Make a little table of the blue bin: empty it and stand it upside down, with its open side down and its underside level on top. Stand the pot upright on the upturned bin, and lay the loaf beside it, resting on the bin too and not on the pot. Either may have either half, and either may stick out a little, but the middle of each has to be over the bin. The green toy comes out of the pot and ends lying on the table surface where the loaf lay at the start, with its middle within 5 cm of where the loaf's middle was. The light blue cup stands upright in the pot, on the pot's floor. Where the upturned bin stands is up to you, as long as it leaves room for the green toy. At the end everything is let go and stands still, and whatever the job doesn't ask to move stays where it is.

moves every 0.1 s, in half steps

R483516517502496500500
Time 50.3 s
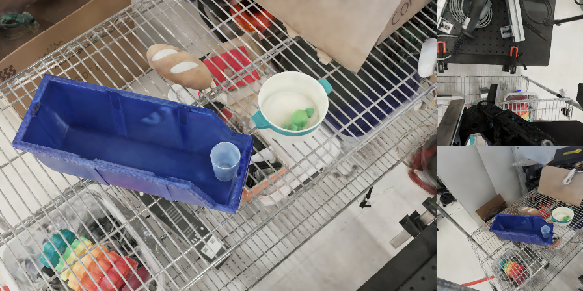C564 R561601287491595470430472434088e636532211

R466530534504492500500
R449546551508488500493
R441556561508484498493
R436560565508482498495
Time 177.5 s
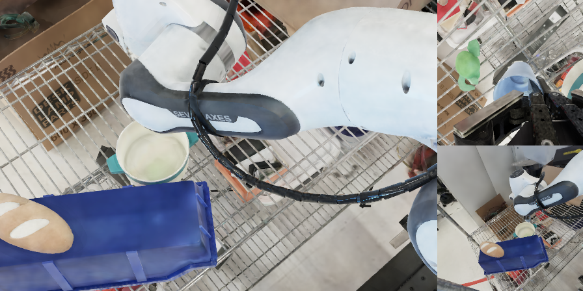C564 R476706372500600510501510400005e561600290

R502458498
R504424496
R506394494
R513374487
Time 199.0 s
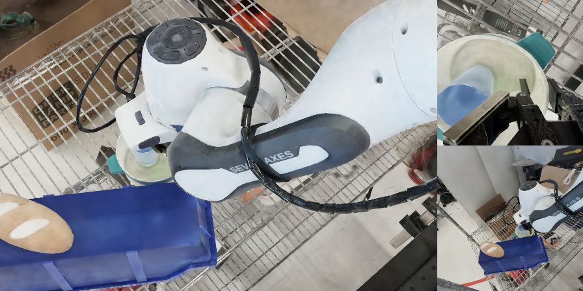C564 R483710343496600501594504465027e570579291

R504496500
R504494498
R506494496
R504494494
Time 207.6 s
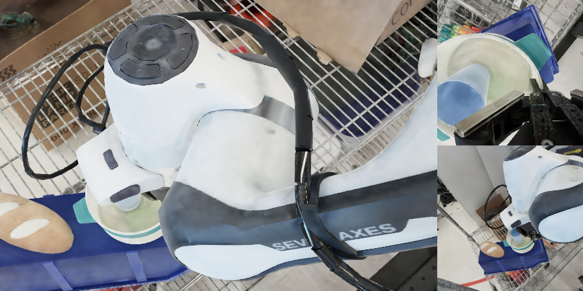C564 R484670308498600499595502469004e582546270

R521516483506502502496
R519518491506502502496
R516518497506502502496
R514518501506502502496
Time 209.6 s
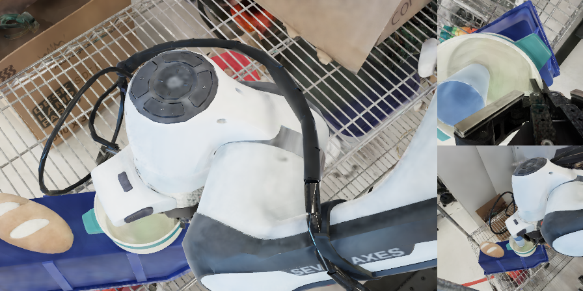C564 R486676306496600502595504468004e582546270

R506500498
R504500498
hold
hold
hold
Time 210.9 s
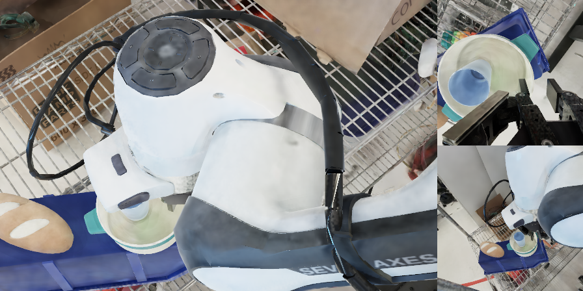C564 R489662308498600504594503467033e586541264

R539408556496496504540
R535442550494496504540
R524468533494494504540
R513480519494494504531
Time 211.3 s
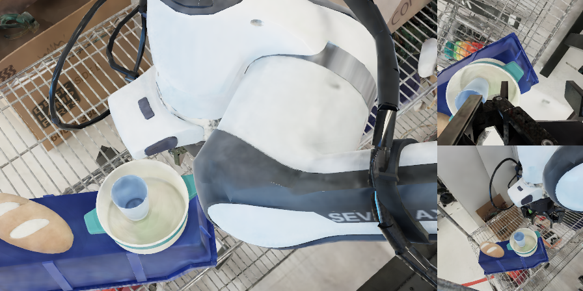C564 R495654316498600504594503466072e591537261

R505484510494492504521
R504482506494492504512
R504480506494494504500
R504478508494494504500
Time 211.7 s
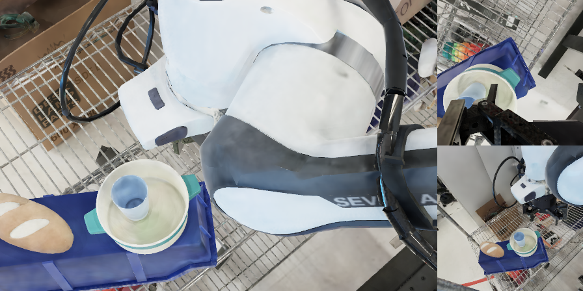C564 R498654318499600504594502466088e592537261

R503476510496494504500
R502478508496494506500
R498480504496494506500
R494482500496494506500
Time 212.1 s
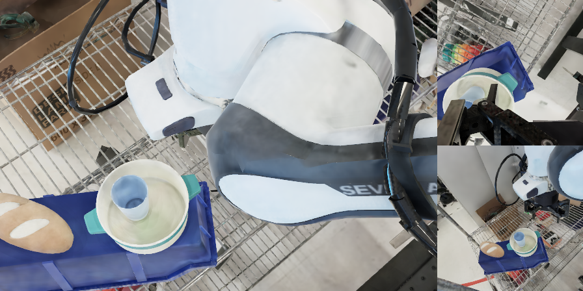C564 R499653320499600504594502466088e593537261

R492484498496494504500
R490484495496494504500
R490486497496494504500
R492488498
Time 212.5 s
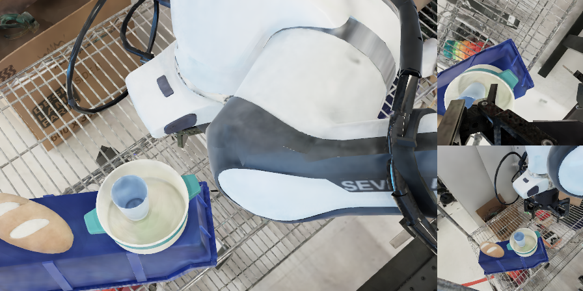C564 R498652319497600502595503468088e593536260

R496492500
R496496502
R496500502
R496500502
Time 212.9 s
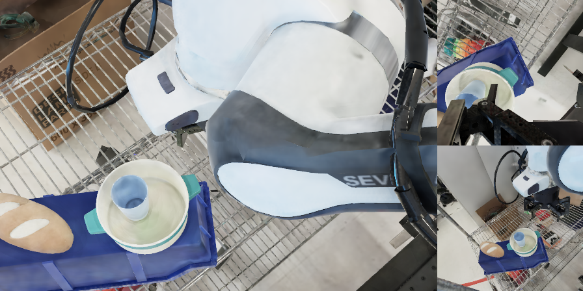C564 R498651319497600502595504469088e594536260

R496502502
R496502502
R496504502
R496504502
R496504502
R496504502
R498504500
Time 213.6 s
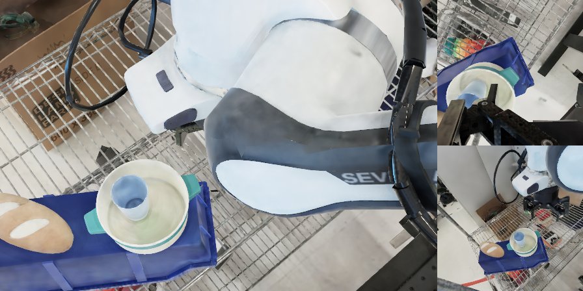C564 R498651320497600502595504469088e593536260

hold
hold
hold
hold
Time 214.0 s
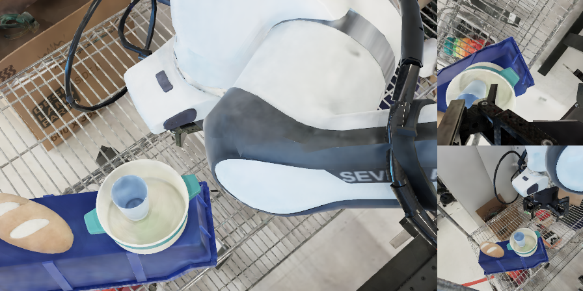C564 R498651320497600501595503469088e593537261

hold
hold
hold
hold
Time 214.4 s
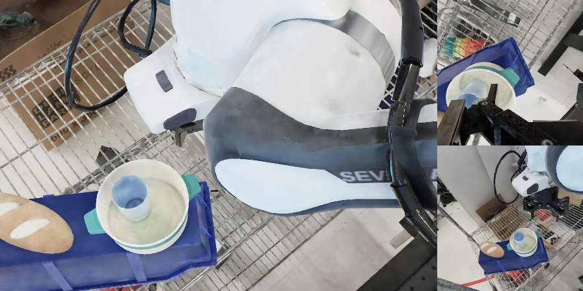C564 R498651320497600501595503469088e593537261

hold
hold
hold
hold
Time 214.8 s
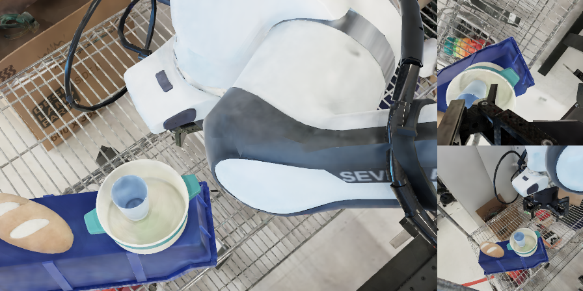C564 R498651320497600501595503469088e593537261

hold
hold
hold
hold
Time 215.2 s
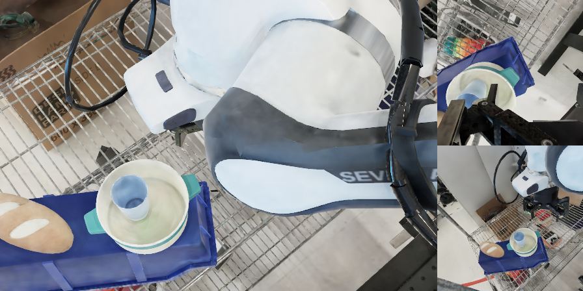C564 R498651320497600501595503469088e593537261

done
